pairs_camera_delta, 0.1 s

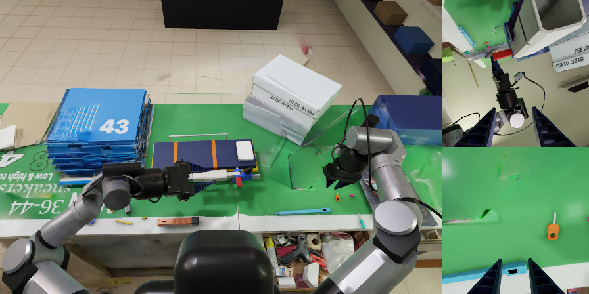R 413 147 953, -7 54 84, 99 16 -2, 29. L -38 97 820, 87 -2 50, -20 -93 31, 40. Camera 922, 4 -59 -81

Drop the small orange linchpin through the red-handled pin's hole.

R: position x=+39 y=+14 z=+18 rotation rx=-0.6 ry=+2.3 rz=+0.7 grip=+1 | L: position x=+0 y=+0 z=+0 grip=-1
